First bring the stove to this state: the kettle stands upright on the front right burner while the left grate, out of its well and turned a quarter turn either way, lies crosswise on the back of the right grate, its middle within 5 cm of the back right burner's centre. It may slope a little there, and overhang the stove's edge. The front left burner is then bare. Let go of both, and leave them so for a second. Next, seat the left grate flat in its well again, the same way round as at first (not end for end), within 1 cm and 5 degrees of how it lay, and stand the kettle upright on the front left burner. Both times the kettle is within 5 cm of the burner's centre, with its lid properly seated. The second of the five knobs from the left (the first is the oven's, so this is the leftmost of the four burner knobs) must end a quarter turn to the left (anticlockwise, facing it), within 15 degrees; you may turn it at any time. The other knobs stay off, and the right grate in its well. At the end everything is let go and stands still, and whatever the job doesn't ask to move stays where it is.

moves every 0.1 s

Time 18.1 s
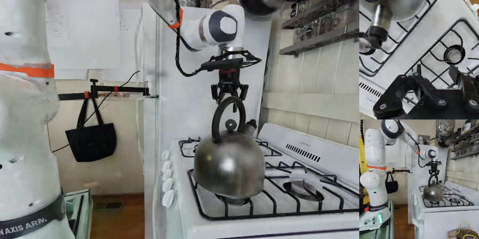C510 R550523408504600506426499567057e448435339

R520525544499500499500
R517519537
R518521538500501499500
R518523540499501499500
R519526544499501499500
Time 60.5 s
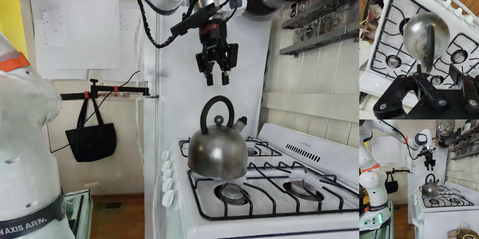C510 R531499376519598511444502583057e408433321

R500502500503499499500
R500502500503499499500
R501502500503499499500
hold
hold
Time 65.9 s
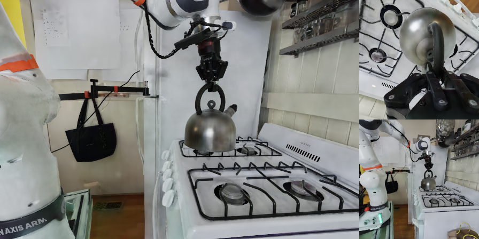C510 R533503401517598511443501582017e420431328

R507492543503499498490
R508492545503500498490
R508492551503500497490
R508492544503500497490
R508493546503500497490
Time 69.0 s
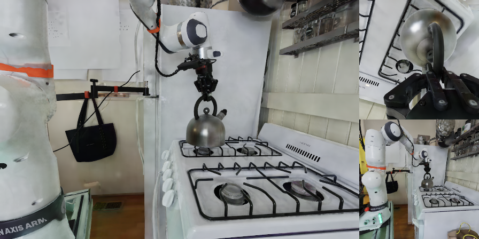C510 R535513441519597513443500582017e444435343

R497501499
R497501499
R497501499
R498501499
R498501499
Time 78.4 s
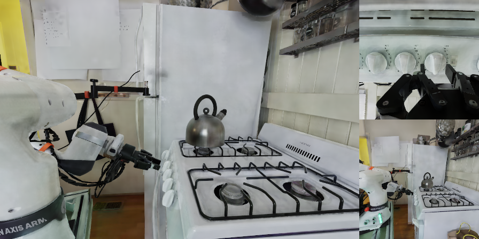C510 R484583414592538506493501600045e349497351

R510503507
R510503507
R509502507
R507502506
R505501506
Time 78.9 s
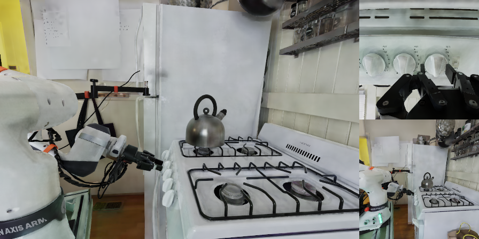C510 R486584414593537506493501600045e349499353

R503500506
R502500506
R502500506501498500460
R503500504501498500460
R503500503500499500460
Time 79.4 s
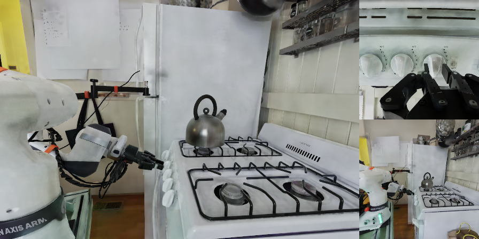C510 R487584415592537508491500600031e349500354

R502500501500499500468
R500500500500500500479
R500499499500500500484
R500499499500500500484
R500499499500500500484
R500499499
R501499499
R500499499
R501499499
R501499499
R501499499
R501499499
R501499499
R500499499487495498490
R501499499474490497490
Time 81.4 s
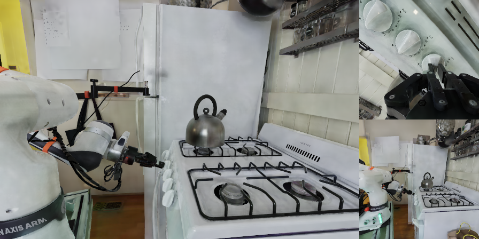C510 R487584415593535512466569564015e351498356

R500500500432477495490
R500500500439480496490
R500501500446483496490
R500501500464490498490
R500501500479496500490
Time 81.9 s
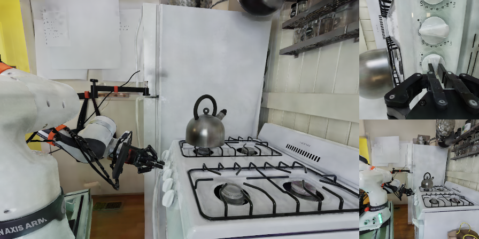C510 R487584415593536511464593500015e354492359

R500501500490499501490
R500501500494501501490e506489506
R500501500496501501490
R500501500497502501490
R500501500498502501490
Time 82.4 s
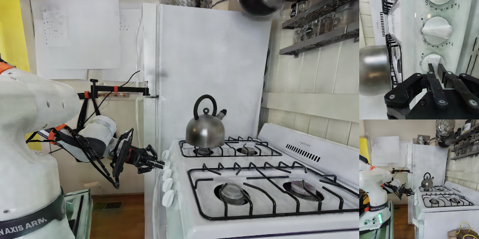C510 R487584415593536511465593494015e354491360

R499501500498502501529
R499501500498502501529
R497500500498502501528
R496499500498502501519
R485495498499502501510
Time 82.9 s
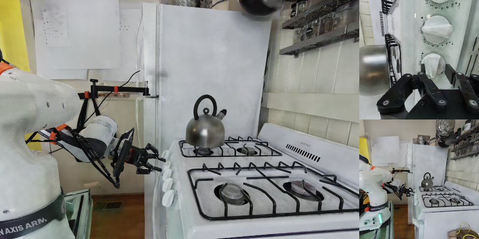C510 R487584416593536510464593493044e355490360

R477491496
R476491495
R473489494
R475488492
R478488490
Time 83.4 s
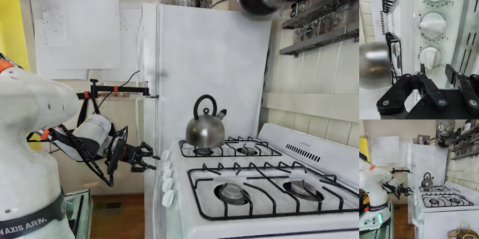C510 R481583417593536511464593494044e355484356

R481488489
R484489489
R486490489
R487491489
R487491489
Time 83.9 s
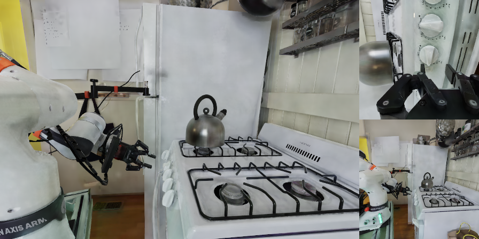C510 R476581417593536510464593494044e356479352

R487490490
R490491490
R492492490
R495494490e507482491
R496494490
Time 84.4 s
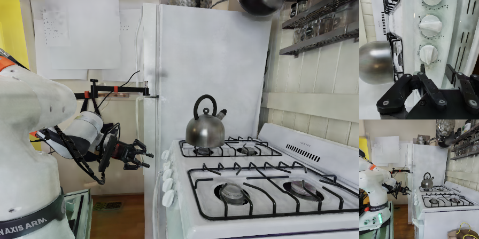C510 R474580416592537510464593494044e356476350

R496494491
R497494492
R497495493
R497497495
R498498497
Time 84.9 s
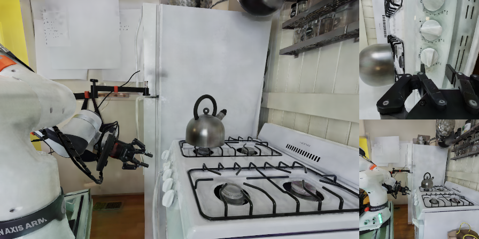C510 R473579414592537508463593494044e357473349

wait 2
R501500502
R501500502
R501500502
R501500502
R501500502
R501500502
R501500502
R501500502
R501500502
R501500502
R501500502
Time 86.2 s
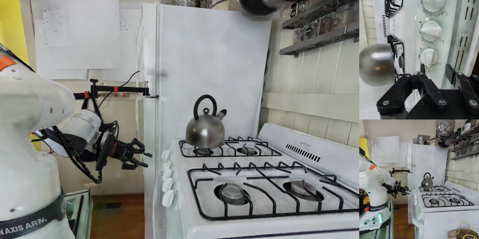C510 R473579414592537508463593493044e358472348

hold
hold
hold
hold
hold
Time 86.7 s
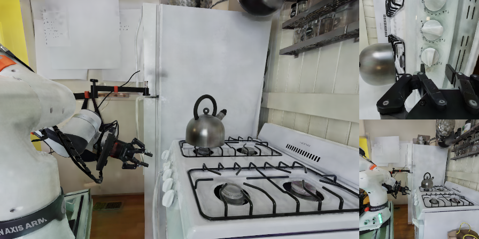C510 R473578414593537509464593493044e357473348

hold
hold
hold
hold
hold
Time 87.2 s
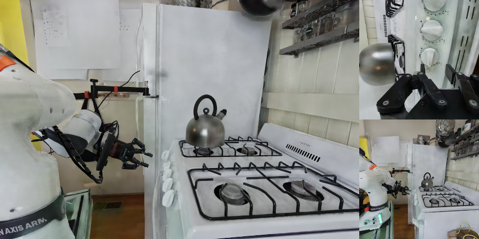C510 R473578414593537508464593493044e358473348

hold
hold
hold
hold
hold
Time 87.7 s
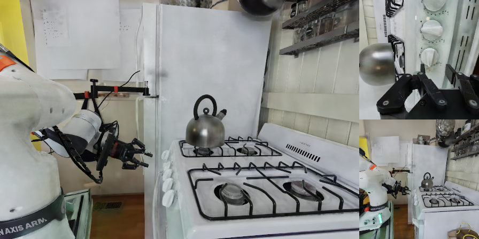C510 R473578414593537508464593493044e358473348

done
